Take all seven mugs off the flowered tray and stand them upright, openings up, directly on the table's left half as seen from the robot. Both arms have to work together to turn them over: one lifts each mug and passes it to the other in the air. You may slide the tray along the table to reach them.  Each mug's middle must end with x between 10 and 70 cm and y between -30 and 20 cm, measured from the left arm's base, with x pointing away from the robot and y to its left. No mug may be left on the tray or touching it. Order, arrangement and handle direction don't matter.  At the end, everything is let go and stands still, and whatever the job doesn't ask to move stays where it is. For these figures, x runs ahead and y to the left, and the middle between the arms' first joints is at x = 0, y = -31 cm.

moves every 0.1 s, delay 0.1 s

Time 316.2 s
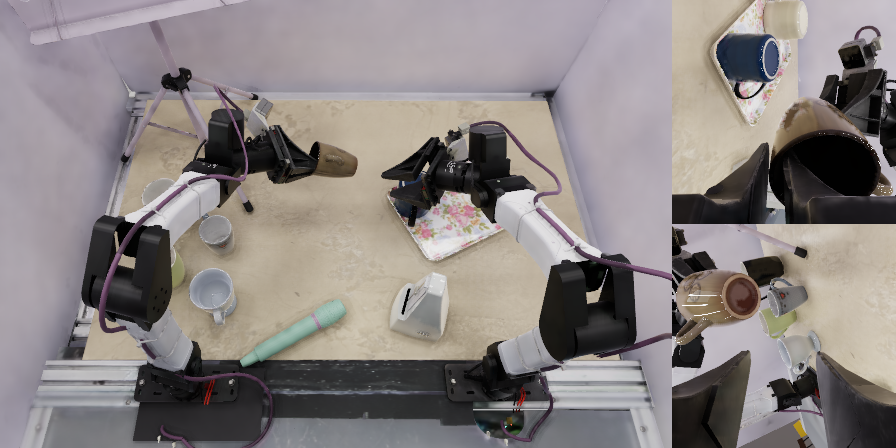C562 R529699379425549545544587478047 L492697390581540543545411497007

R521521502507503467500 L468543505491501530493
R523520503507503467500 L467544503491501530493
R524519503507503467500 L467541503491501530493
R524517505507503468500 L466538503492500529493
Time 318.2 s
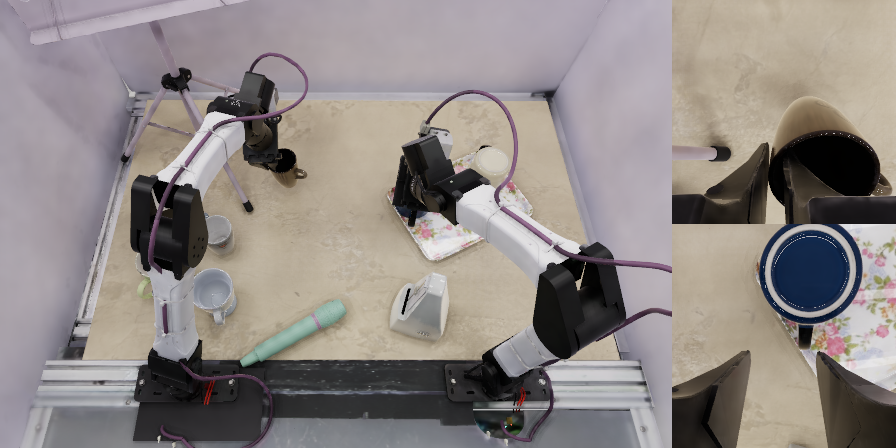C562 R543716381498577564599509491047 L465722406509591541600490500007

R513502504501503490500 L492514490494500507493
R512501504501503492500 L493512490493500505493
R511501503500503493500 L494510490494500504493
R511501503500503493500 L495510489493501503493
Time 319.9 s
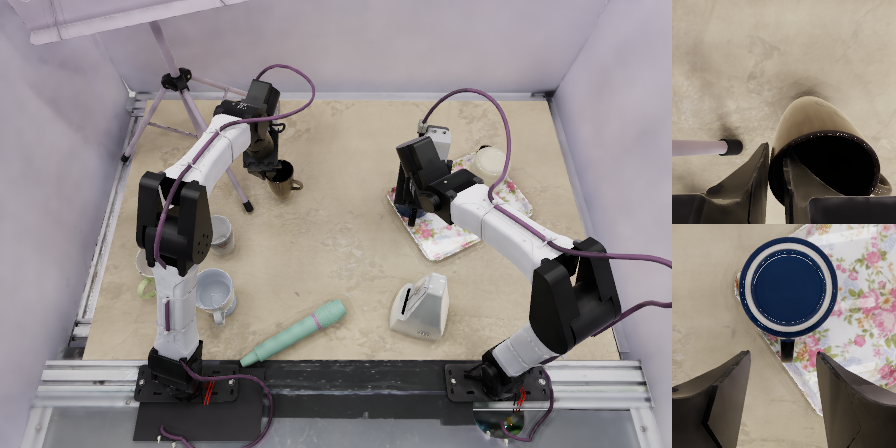C562 R545717385508572569599501487047 L462730402501594533600499500007

R498543501504501501500 L504503506505500500493
R499545500502500500500 L504499508506500499493
R500539501501501500500 L503501507505500499493
R501534501501501500500 L502503505503500500493
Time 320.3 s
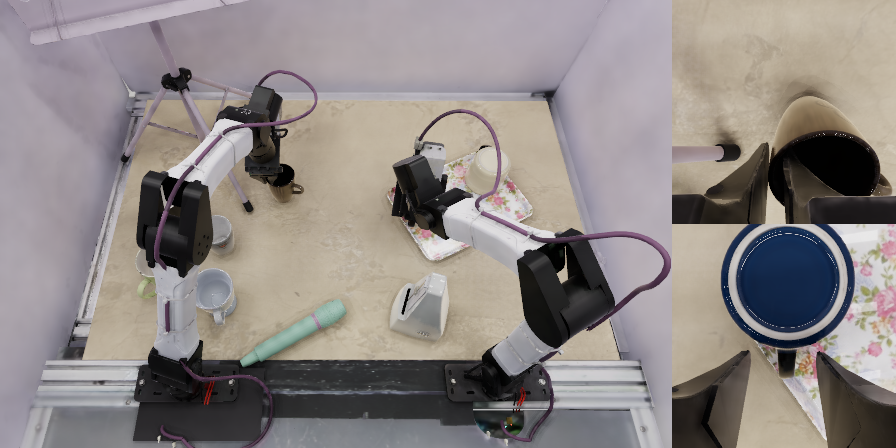C562 R546730383509572569599499487047 L462731402501594535600499500007

R501524501 L501505505
R502519500501501500500 L501506504
R502512500501501500460 L501506504502499500521
R502509499500501500460 L501506504502499500521
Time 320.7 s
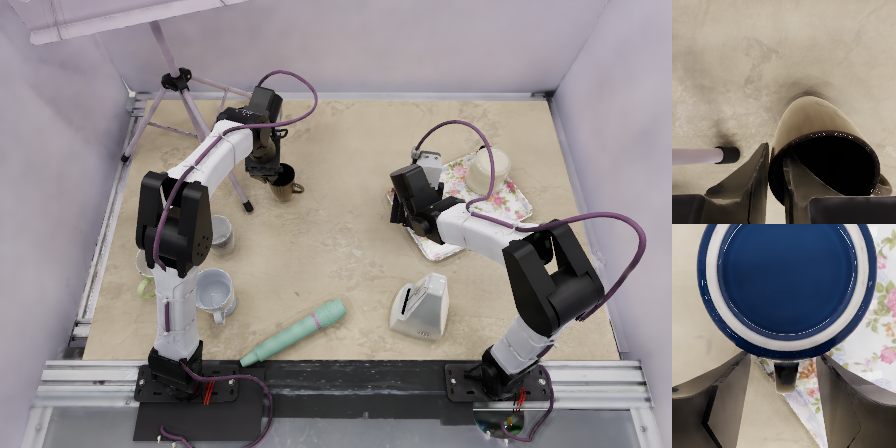C562 R546735384510572569599499487035 L463731403501593536600499500008

R502507498500500500465 L501506503501500500518
R502507497500500501488 L501503503
R502507497500500501488 L501503503
R502507497500500501488 L501503503
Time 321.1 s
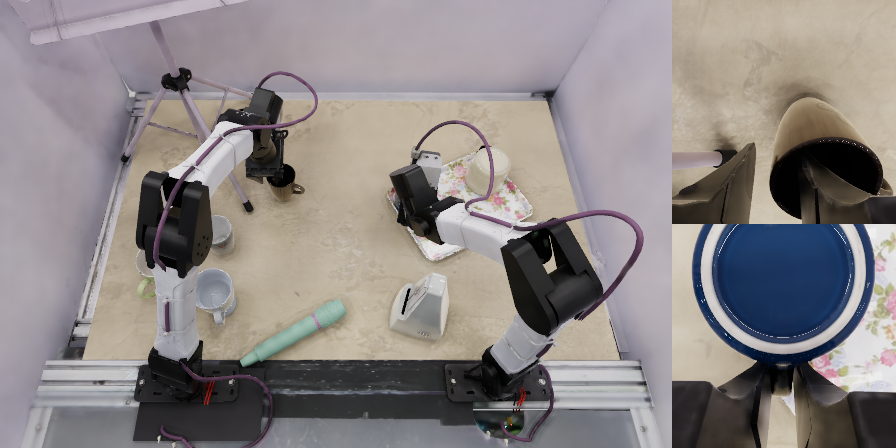C562 R546736384510572569599499486012 L463732403501593537600499499027

R502507497 L500503501
R504505490496499499490 L500497500
R506502483492499498490 L500490499
R497484489494498504490 L500473499
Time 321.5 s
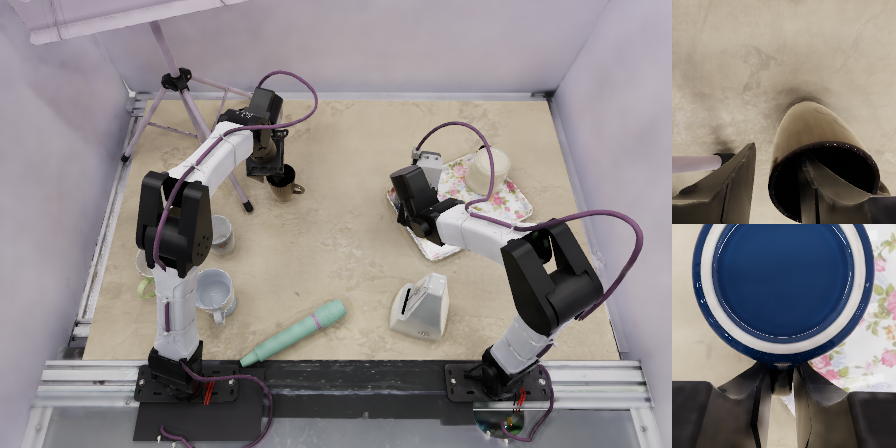C562 R546736384510571570599499486012 L463732403501593538600499500027

R488466495497496511490 L500457499
R485459496499496519490 L501451500500499495500
R481454499502496526490 L500458496500498490500
R477450500505498532490 L503475486497498483500
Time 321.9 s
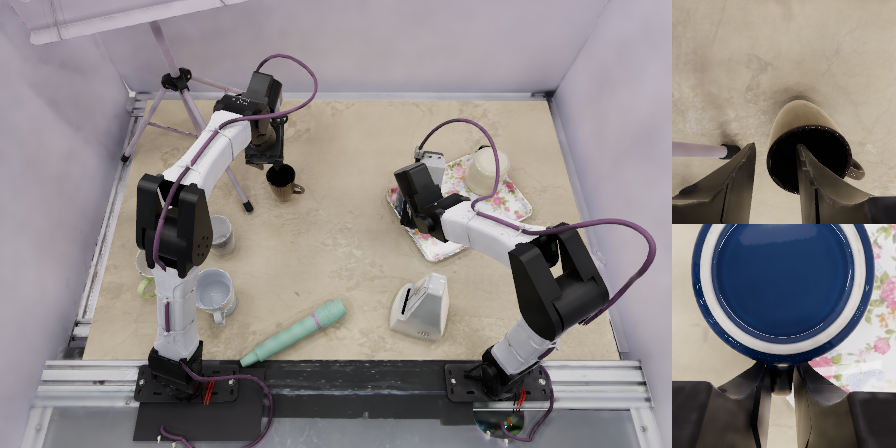C562 R547733381505577564599504488012 L464721406503591541600497499027

R474449500507498535490 L508479482498498476500
R474448498508499537490 L513475481500497471500
R475450496507499536490 L520471484503496468500
R475447497508499537490 L529468487506496466500
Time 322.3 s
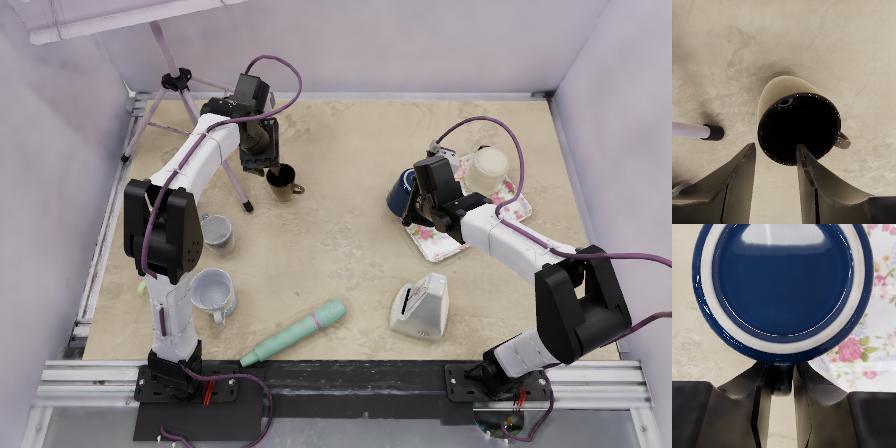C562 R543725377484575564595530488012 L466720399519591537598479503027

R473443500510499537490 L534467487507497465500
R472440500511499538490 L534466488507497464500
R472437501512499538490 L533464490507497464500
R472434501513498539490 L533463491507497464500
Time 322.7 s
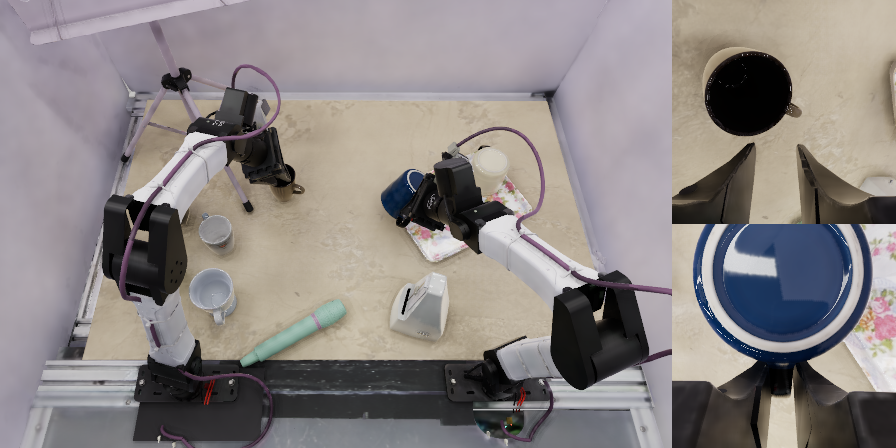C562 R539718374467569564583553485012 L474716392541582540588452507027

R473432501513498539490 L533462491507497464500
R474430500514498539490 L533461490508497464500
R474428500515497539490 L533459490508497464500
R475426498515497539490 L533457489509498463519
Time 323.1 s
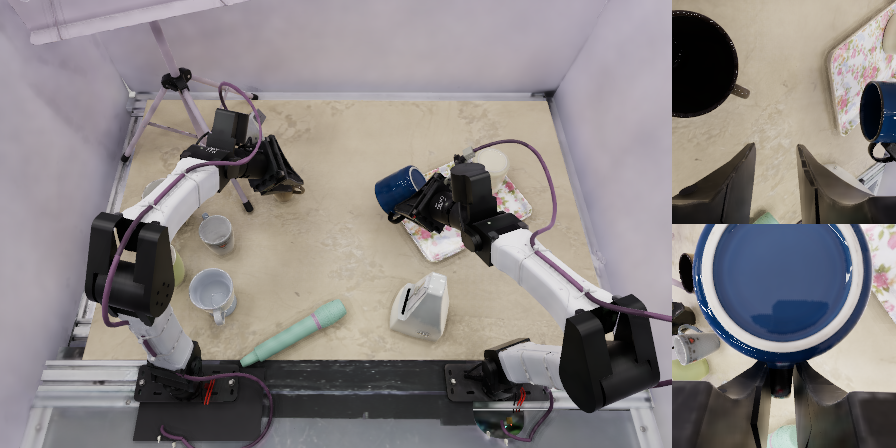C562 R535710372452557567565574484012 L481713387559567545570430511027

R476424497516497539490 L534455490509499463519
R478421496517496539490 L534454489510499464514
R479420495518496539490 L535453487510500464500
R484428497517496531490 L527456492510501473500
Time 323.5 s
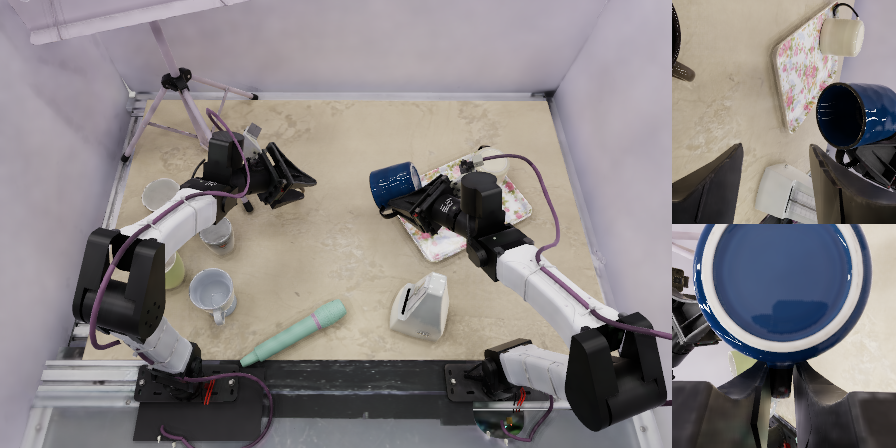C562 R531702370440540570541590484012 L489710383572546551547412513046

R488436498517496523490 L517460497509502480500
R489436496517495522490 L514460498509501481500
R489436493518495524490 L515465493508501480500
R490437490518495525490 L516471488507502480500
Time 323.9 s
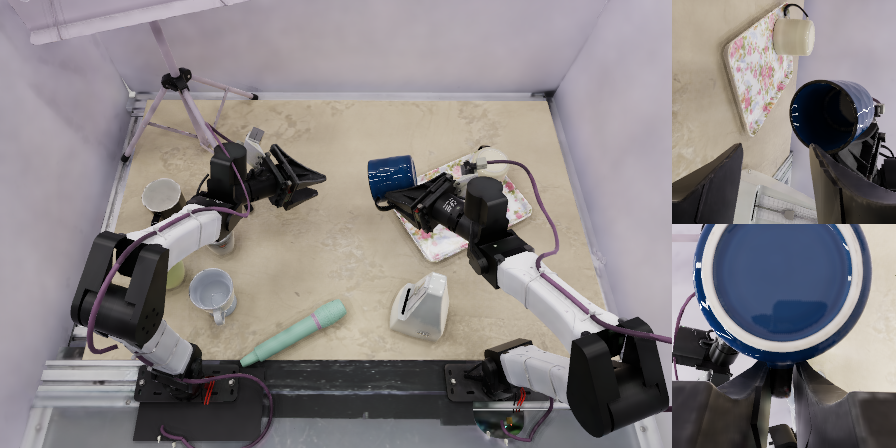C562 R529697370436530571528595486012 L493705382577533555533406510046

R491440491518495521490 L514472491507502484500
R491445490517494519490 L512470494508501483500
R491449490516494518490 L509473496507501483500
R491456488514494517490 L509478495506500483500
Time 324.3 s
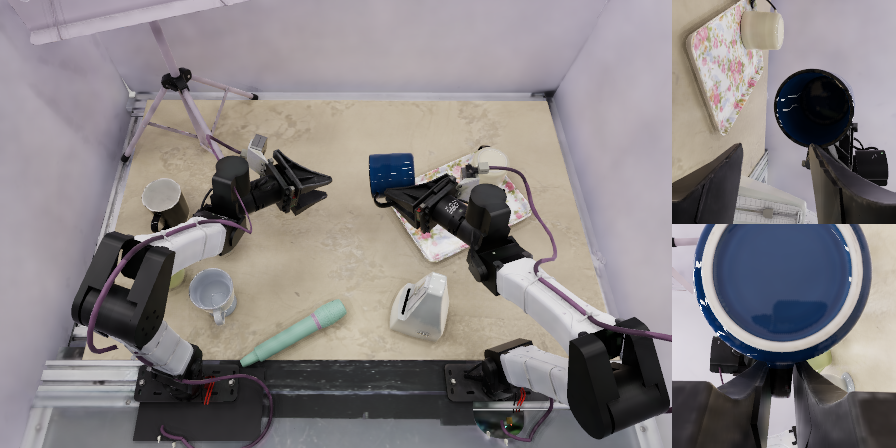C562 R528693370434519573515598488012 L497700379581518555517402507046

R491460487513494515490 L508483497505500485500
R490462489513494513490 L506485498504500487500
R491464490513494512490 L505485498505499488500
R492465491513494511490 L503485499504499490500
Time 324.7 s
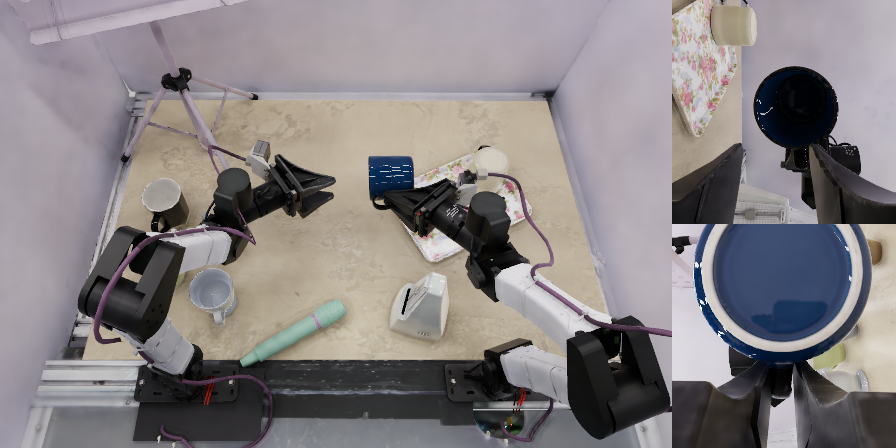C562 R527694368433515572509599487012 L499698377583508556506400506046

R493466492512494509490 L503488499504500493500
R493467493512495508490 L501490501503500495500
R493465494512495508490 L500493502503500497500
R493465494513495507490 L500496501
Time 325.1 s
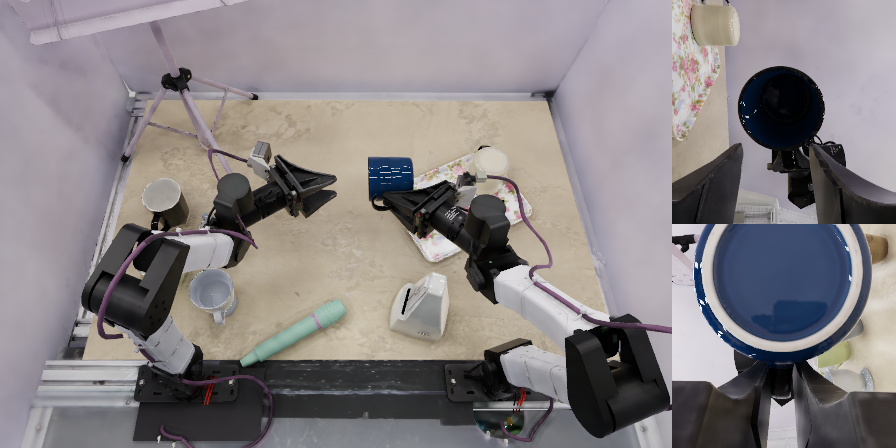C562 R527694368432514572507599487012 L500696377583502556500400504046

R494466494513495507490 L500497501
R494466494513495507490 L500498501
R494468495512495507490
R496472496511496505490
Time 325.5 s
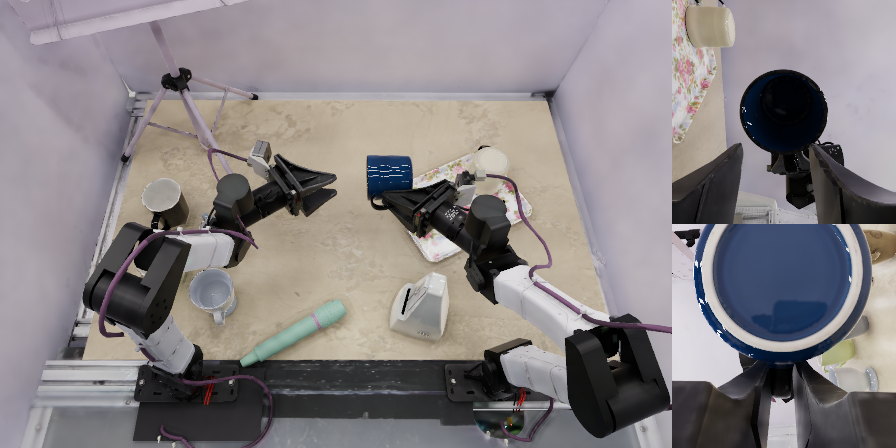C562 R526691367430510571504599490012 L500695377582501557499400502046

R498477497509498504490
R499482499507499503490
R500486500505501502490
R501490501503501501490
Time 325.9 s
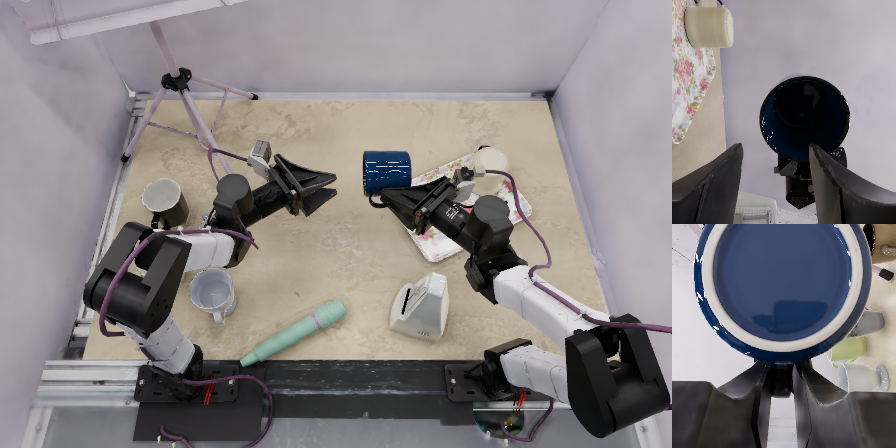C562 R525687366428504569501600496012 L500695377582501557499400502046

R501493501
R502495502
R501497502
R501498503
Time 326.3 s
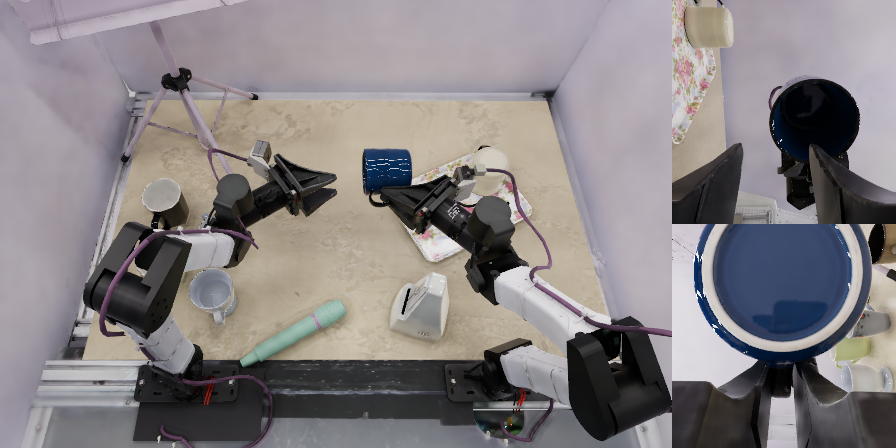C562 R525686366428502569501600498012 L500695377582501557499400502046

R501499503
R501499503
R501500502
R501502502
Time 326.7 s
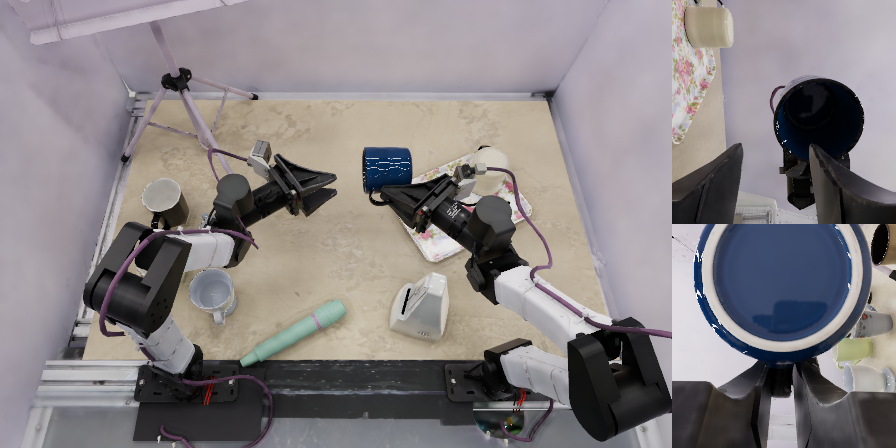C562 R525684366428501569500600498012 L500695377582501557499400502046

R501504501
R501504501
R501502501
R501502501
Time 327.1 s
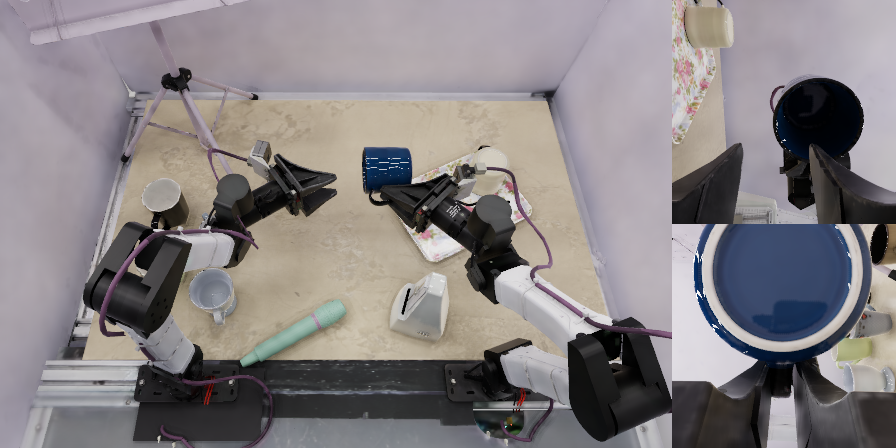C562 R525685366428502569501600497012 L500695377582501557499400502046

hold
hold
hold
L510500502500503500500
L519501504500505500500
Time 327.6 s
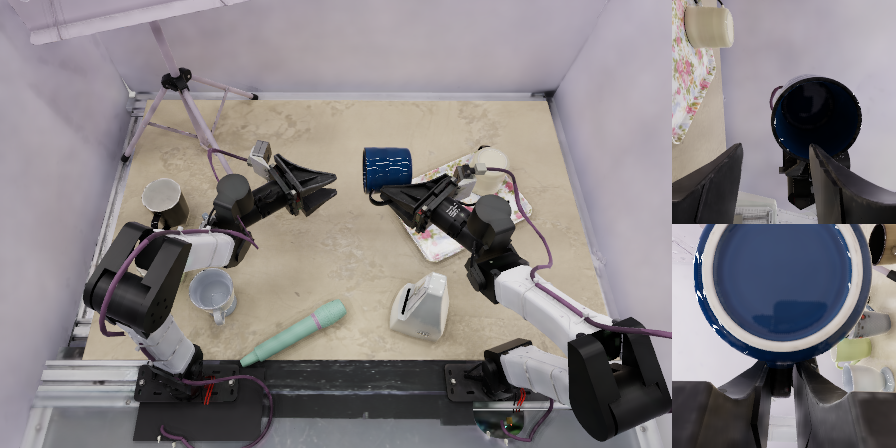C562 R525685366428503569501600497012 L500695377582501557499400502046

L530502506500508500500
L538502505500510500500
L540501502500509500500
L540501500499506500500
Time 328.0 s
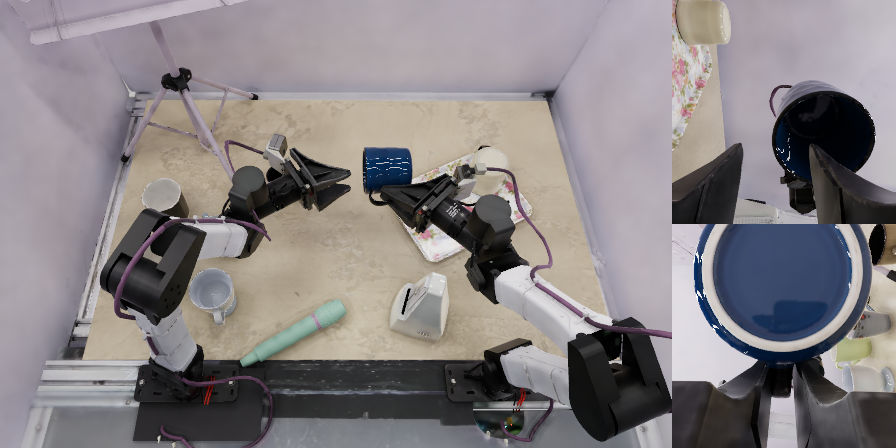C562 R525685366428503569501600497012 L508696380586500552499400501046

L535502498499504501500
L530502500
L520503503
L513503505
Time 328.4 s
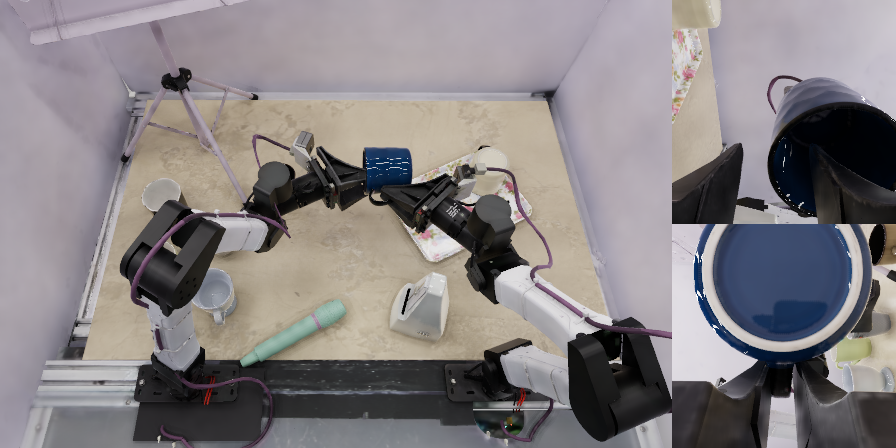C562 R525685366428503569501600497012 L520696379589499546499400501046

L506503504499498501460
L503503503499498501460
L502502501499499501467
L502502501499499501492
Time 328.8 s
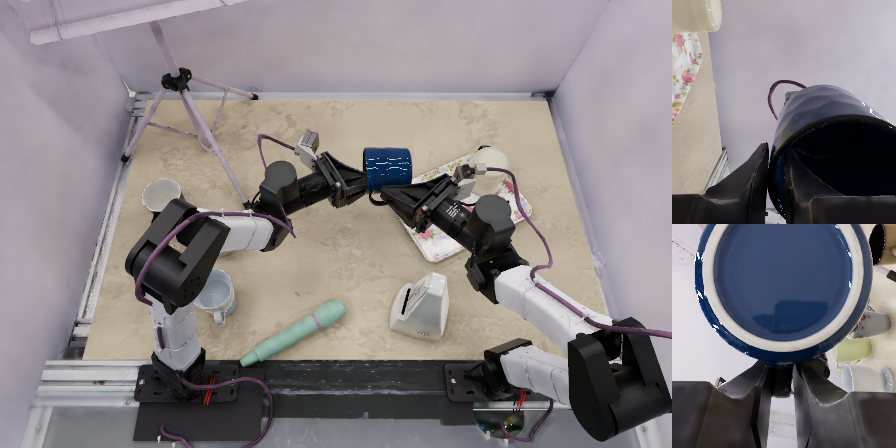C562 R525685366428503569501600497012 L522696380588500547499400502008

L502502501499499501493
L502502501499499501493
R500500500501500500540 L502502501
R500500500501500500540 L501502501
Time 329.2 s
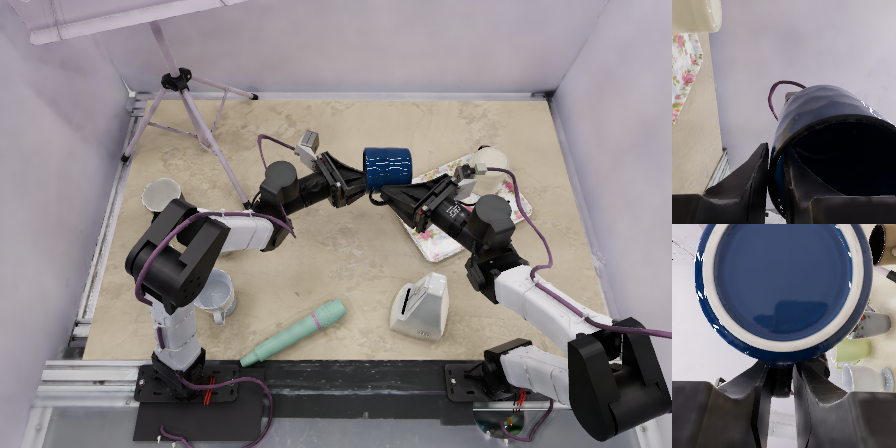C562 R525685366428502570501600498016 L522696380588500547500400502008

R499501500500500500540
R499509499496499499513 L500490500503500498493
R499509499496499499509 L499488500504500497493
R499510499496499499500 L499487500505500497493
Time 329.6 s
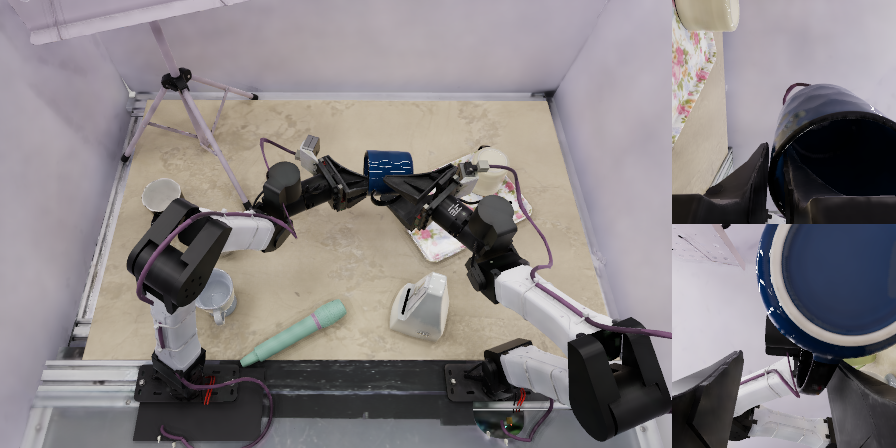C562 R525682366429498570499600502061 L522700380588506548503400507008

R499510500495500498500 L500486499505501496493
R499511500495500498500 L500486499505501496493
R500510500495500498500 L500486499505501496493
R505511498496499499525 L493486499504501497493
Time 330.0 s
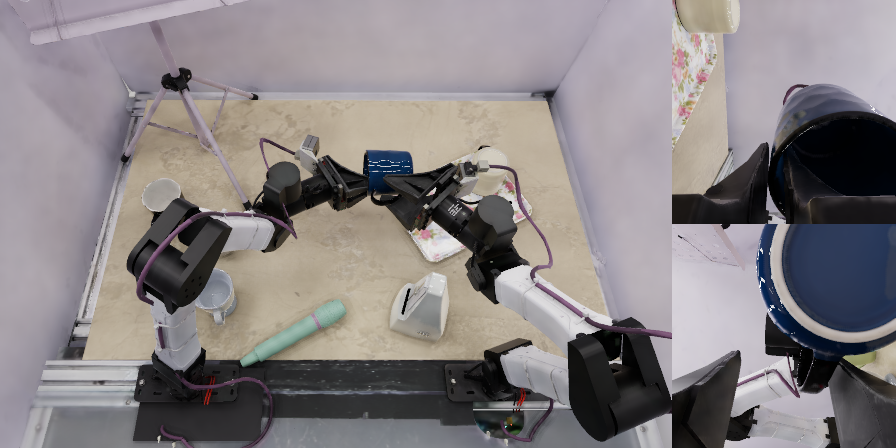C562 R525683366428499570500600501061 L522699381588505548502400505008

R510510496497499499525 L487487499503501497493
R521511493498500498518 L475487497502501500493
R529515488498499497500 L463485494501501501493
R527520489496497489500 L459487492501501509493
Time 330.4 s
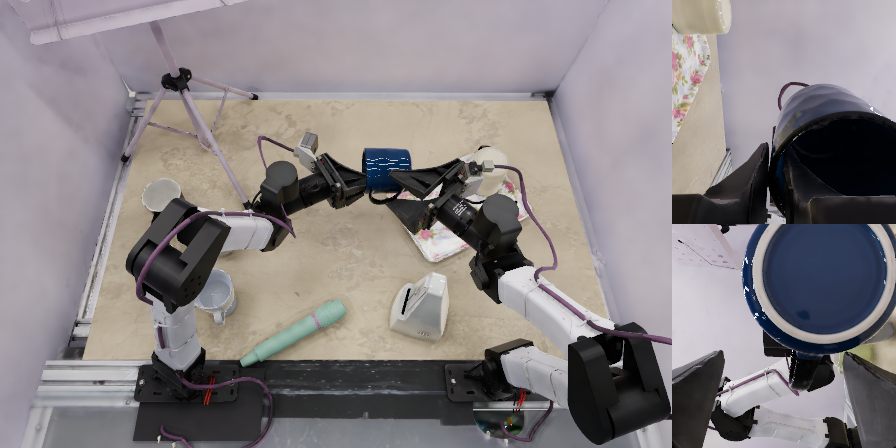C562 R530682367430499571500600501086 L518697381588502548501400503008

R520524493494495482500 L464491489500501516493
R517529503492494476500 L471504484499503523493
R519527511492493473500 L474520480496504527493
R526530517492493472500 L471531480494503529493
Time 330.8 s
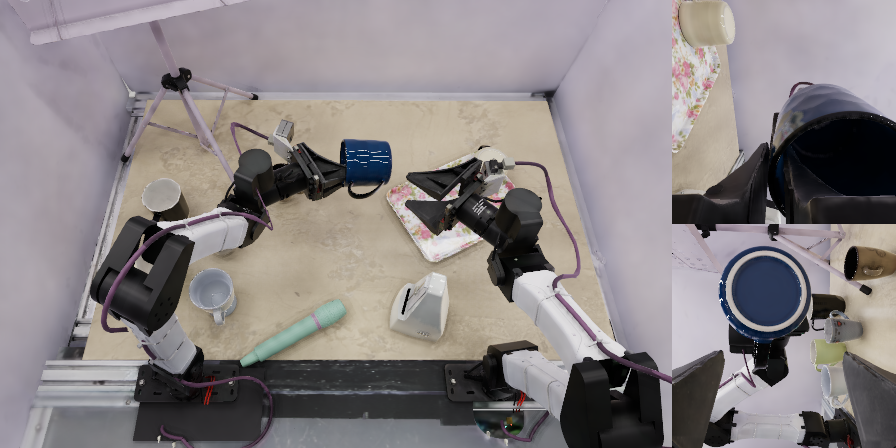C562 R538684368431511571517599501086 L509691379586511550515401497008

R530538520491494471500 L467535482493502530493
R522538510491493478500 L472527484494502523493
R522536509491493479500 L471522484495502523493
R524533510492492478500 L469520484496502523493
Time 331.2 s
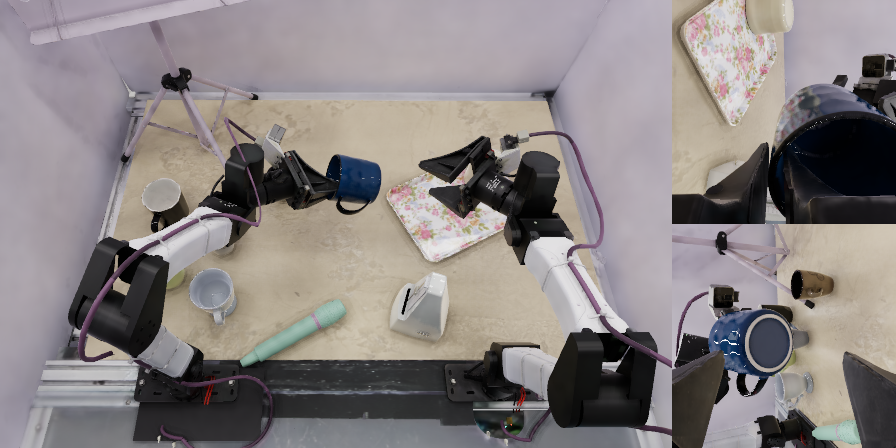C562 R547690376435531569540592496086 L501699376581532549538407499008

R520525510494493482500 L472516486496501519493
R524526512494494481500 L469515484496501520493
R526529511493494479500 L468517482496501521493
R522525510493495482500 L472515483495501519493
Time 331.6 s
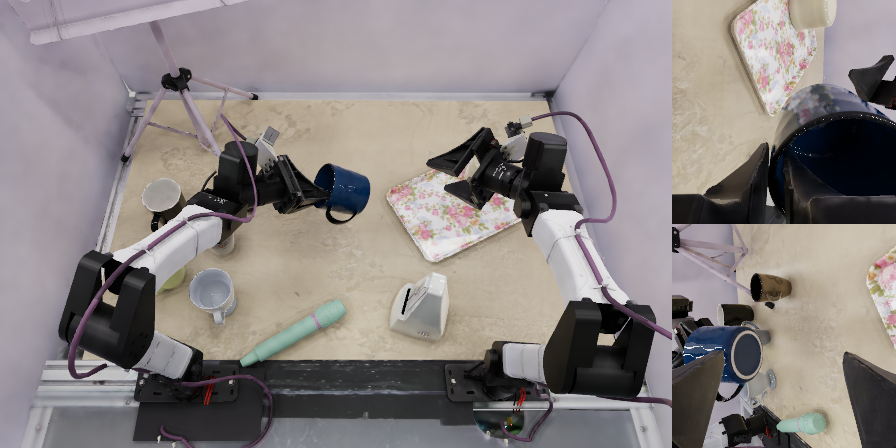C562 R554694382439545565556583496086 L494704374573547549554416499008

R527526514494496480500 L469515481496501520493
R531530514493497478500 L467517480495501521493
R527526512494498481500 L471514481495501518493
R530527515493498480500 L468515480495501519493
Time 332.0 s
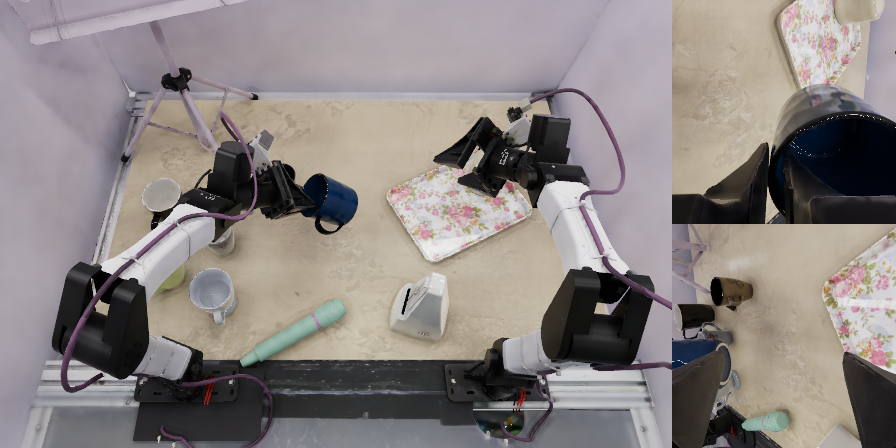C562 R560697388445555563569572496086 L488707372565558549567426499008

R532528514493498479500 L466516479495501521493
R528523513493498482500 L470513480495500518493
R531526514493498480500 L468514479495500519493
R533528514492498478500 L466515478495500521493
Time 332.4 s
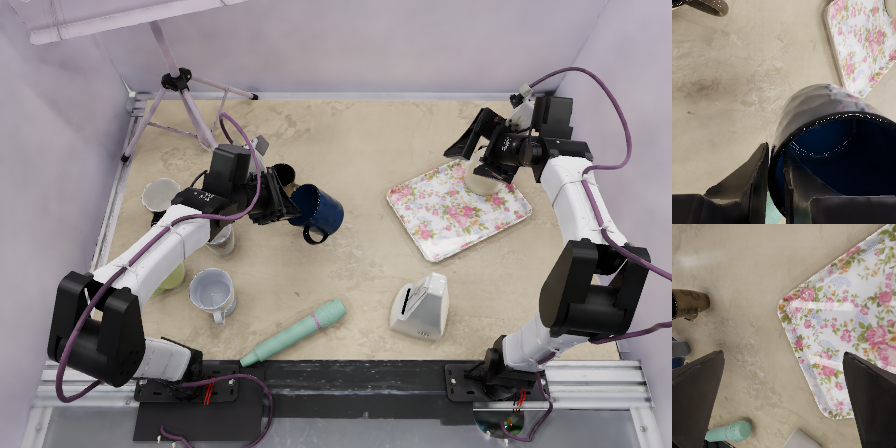C562 R569702396457567561582557496086 L480712369552569550581441499008

R528524512493498481500 L470513479495500518493
R532526514493498480500 L468514478494500520493
R535527513492498478500 L466515476494501521493
R530523512493498482500 L471513477494501518493
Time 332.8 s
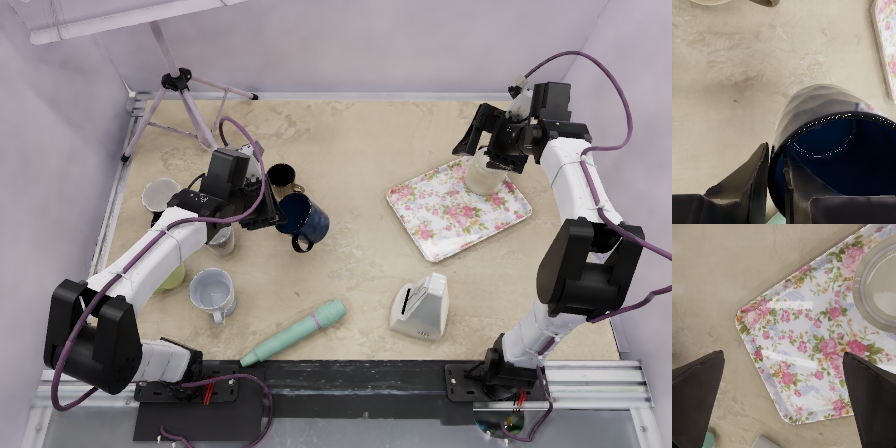C562 R577705402469575558591540497086 L472715367538577551590456499008

R530523512493499481500 L471514476494501519493
R528523508493499482500 L472515476494501518493
R528521509493499482500 L472516476494500518493
R522518505494499486500 L477515476493501515493
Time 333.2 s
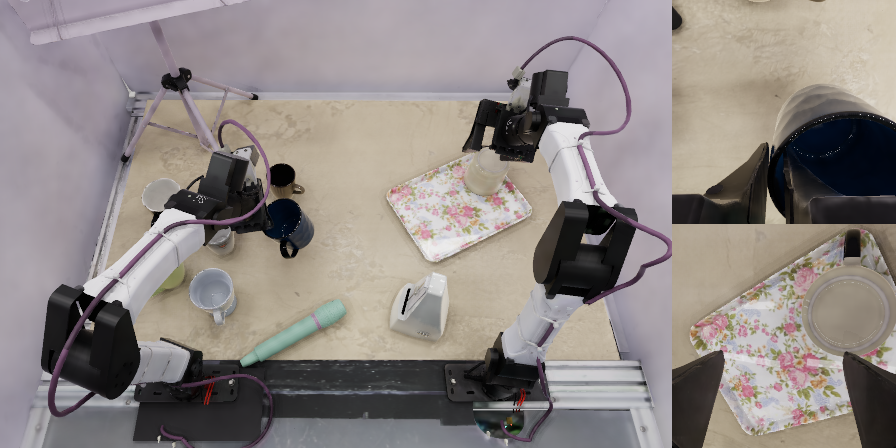C562 R584709408481580557597524498086 L465717366525581553596471500008

R519518503494499487500 L480518474492501514493
R517516500494499488500 L481522474491501514493
R516514502494500488500 L482524473491501514493
R513514502494500489500 L482525472490500513493
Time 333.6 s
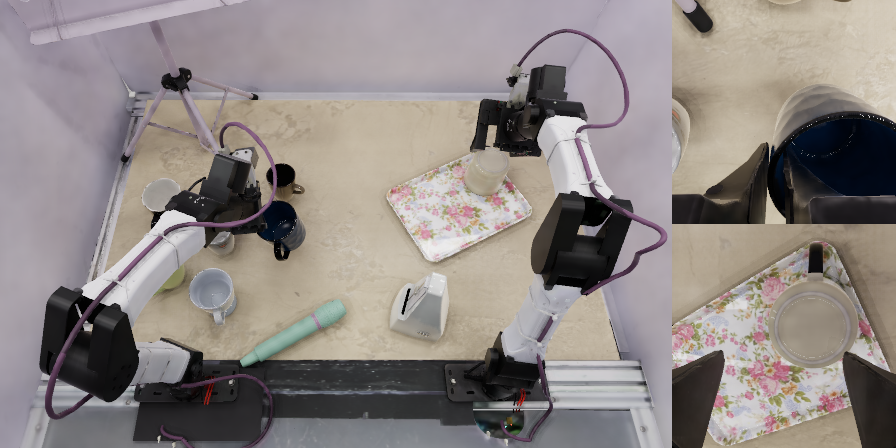C562 R589711411490583556599513498086 L462718365517582554598480499008

R510515501494499490500 L482525472490500513493
R506515498494499493500 L484522474490500511493
R504514498494499493500 L484522475490500511493
R504513498495499493500 L484523475490500511493
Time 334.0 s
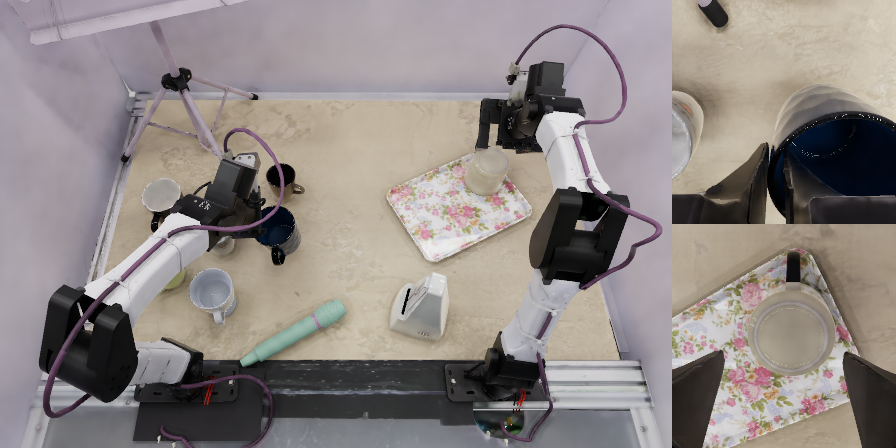C562 R592712412496584554600506498086 L461720364512583554599486499008

R503512499495499493500 L484524474489500511493
R502512498495499495500 L485523474489500509493
R501511498495499497500 L487520476489500508493
R500511497495499498500 L488520476489500507493
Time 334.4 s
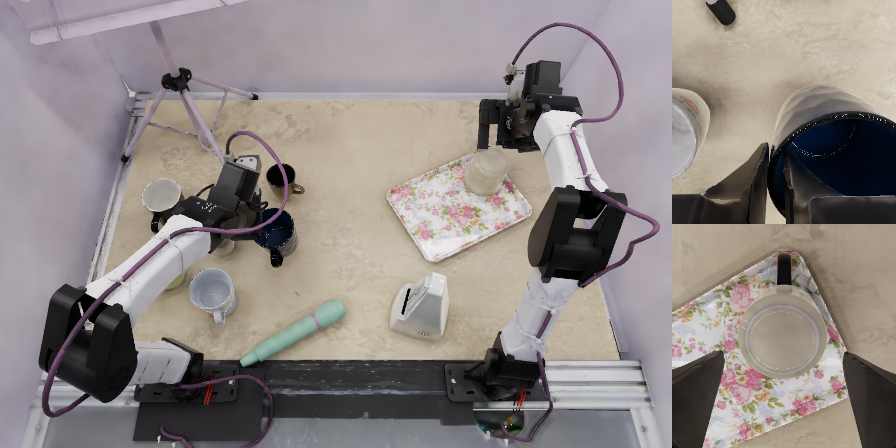C562 R593712413500584554600501499086 L460721364508583555600490500008

R499511496495500498500 L488519476489501506493
R499511495495500499500 L489519476489501506493
R498512495495500499500 L489518477489501506493
R498510496496500499500 L491513481491500504493
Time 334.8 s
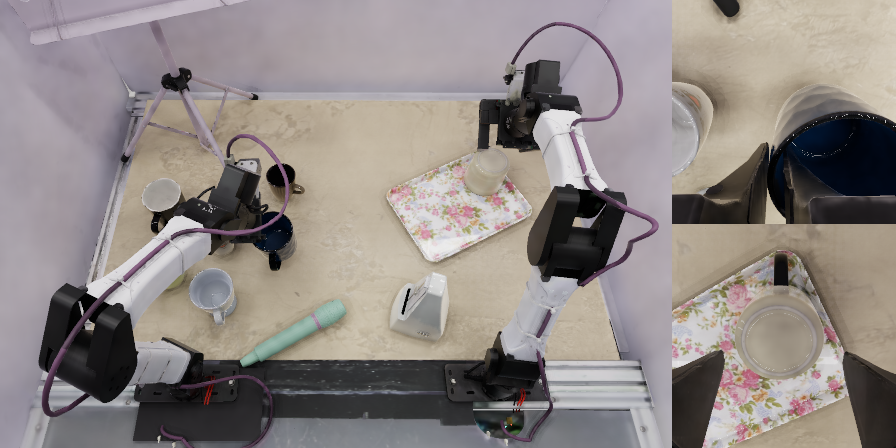C562 R593713413500585553600500499086 L459724361506586551600493500008

R498507497 L494508487494500503493
R499503498 L496505492496500502493
L498503495
L499501498
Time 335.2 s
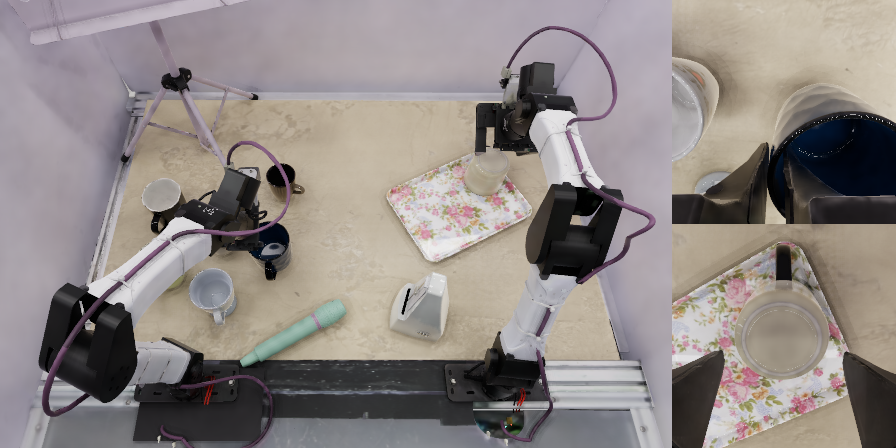C562 R593715412501586551600499499086 L457726358504588547600495500008

hold
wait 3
R500506499499500501500 L501504501499500501493
R499512499497500501500 L501508500498500502493
R499520498495500501500 L501511500497500503493
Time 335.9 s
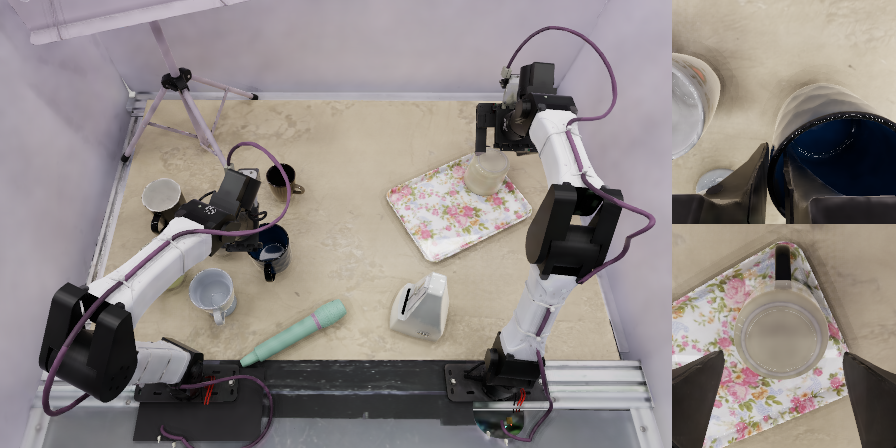C562 R593715412501586551600499499086 L457727358503589545600497500008

R498527498494500501500 L501512500497500503493
R499531498493500501500 L501510501498500503493
R499532497492500501500 L501508501498499502493
R499528498493500501500 L501507502
